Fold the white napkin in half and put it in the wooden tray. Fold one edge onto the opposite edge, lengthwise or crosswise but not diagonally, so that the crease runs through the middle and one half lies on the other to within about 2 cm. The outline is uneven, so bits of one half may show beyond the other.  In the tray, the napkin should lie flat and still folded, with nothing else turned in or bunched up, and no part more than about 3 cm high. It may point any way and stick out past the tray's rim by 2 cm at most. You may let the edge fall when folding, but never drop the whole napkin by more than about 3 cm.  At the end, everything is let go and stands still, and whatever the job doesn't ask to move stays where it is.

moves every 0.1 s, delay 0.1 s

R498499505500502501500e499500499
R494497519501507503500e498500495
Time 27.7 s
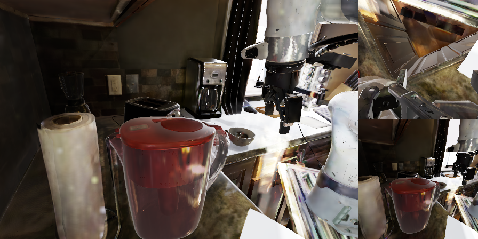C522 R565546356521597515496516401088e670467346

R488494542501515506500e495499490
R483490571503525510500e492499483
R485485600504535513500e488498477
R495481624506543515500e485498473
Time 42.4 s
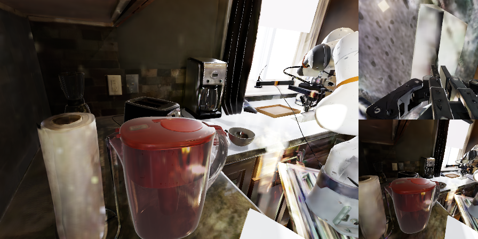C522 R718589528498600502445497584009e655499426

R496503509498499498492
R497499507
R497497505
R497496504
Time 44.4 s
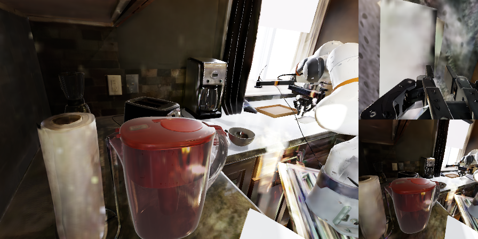C522 R716596534499600501445499583023e657509430

R499499497
R499501497
R498501497
R499501497
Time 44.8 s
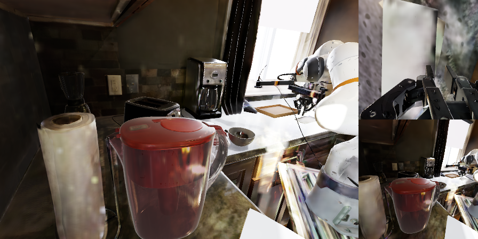C522 R716596534500600500445500583023e657508430

hold
hold
hold
hold
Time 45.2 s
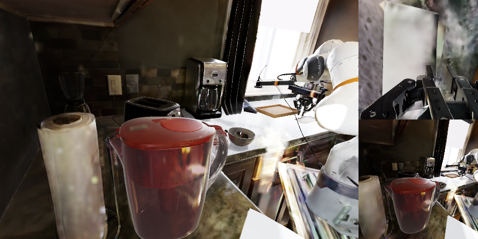C522 R715596533499600499445500583023e656507430

R501501502
R501501502
R501501503
R501501503
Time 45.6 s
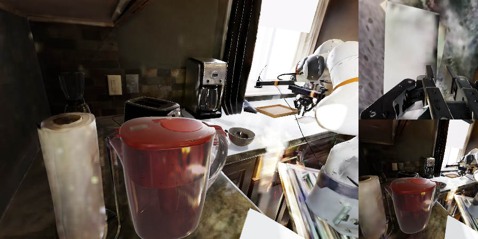C522 R715596533500600499445500583023e656507430

R501501502
R501501502
hold
hold
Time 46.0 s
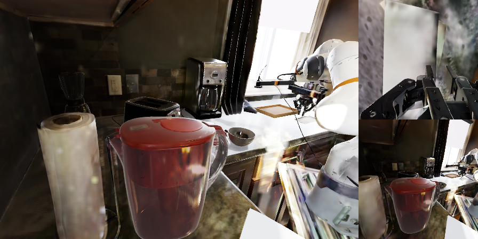C522 R715596533500600500445500583023e656508430

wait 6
R505504503500501500500
R508506504
R509506505500502500500
R508507506
R508508506
R507507505500503501500
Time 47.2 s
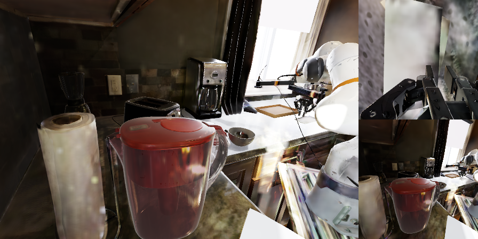C522 R717598533501600500445501583023e657510430

R505508505500503501500
R503509504
R501508503
R501505503
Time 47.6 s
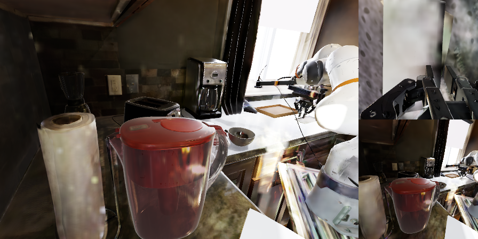C522 R718600534501600499446501584023e658512431

R500504503
R500504503
R500504503
R500504502
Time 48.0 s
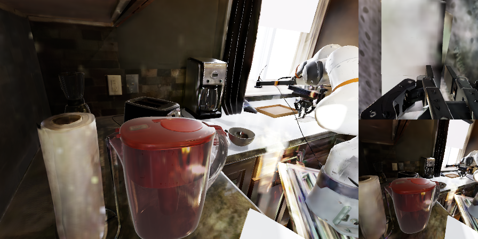C522 R718600534502600500446501584023e658512431

R500504502
R500504500
R499504500
R499504500
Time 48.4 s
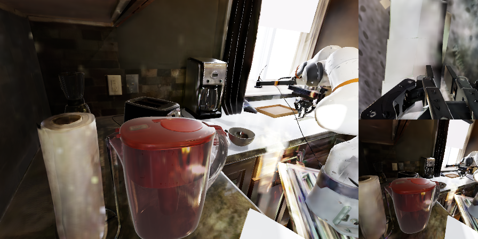C522 R719600535501600500447501585023e658514431

R499504500
R499503499
R499503499
R499503499
